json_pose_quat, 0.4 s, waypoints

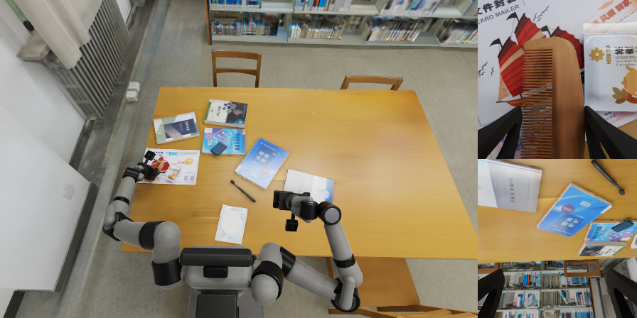R 283 -255 346, 57 0 -82, 3 100 2, 89. L 539 407 56, 49 -22 -84, -39 -92 2, 56. Camera -117 -45 1287, 52 -1 -85, 2 -100 2
{"right": {"position": [0.283, -0.255, 0.346], "rotation": [0.301, 0.017, 0.953, 0.006], "gripper": 0.089}, "left": {"position": [0.539, 0.407, 0.056], "rotation": [0.064, 0.941, -0.189, 0.273], "gripper": 0.056}}

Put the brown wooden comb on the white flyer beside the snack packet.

{"left": {"position": [0.563, 0.422, 0.037], "rotation": [0.043, 0.948, -0.138, 0.283], "gripper": 0.050}}
